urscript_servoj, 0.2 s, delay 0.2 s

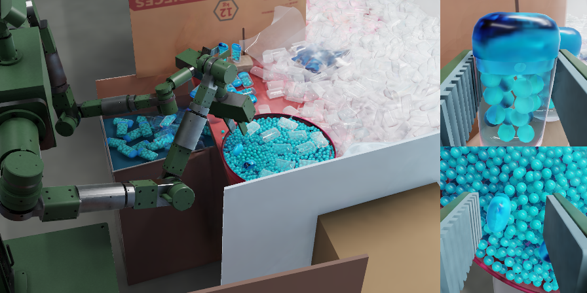R joints 163 -100 -115 -70 22 117 -11, 587 -60 139, 35 10 -93, 69 -70 18, 33. L joints -98 -100 110 -94 86 55 -72, 653 407 87, 83 56 1, 56 -83 1, 36. Camera 173 -1547 1461, 17 72 -67, 97 -24 0
servoj([2.8424, -1.7420, -2.0092, -1.2173, 0.3853, 2.0488, -0.1930]) # right
rq_move(156) # right
servoj([-1.7072, -1.7387, 1.9171, -1.6421, 1.5030, 0.9554, -1.2614]) # left
rq_move(149) # left

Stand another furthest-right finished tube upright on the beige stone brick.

rq_move(158) # right
servoj([-1.7170, -1.7287, 1.9111, -1.5983, 1.5149, 0.9481, -1.3057]) # left
rq_move(213) # left
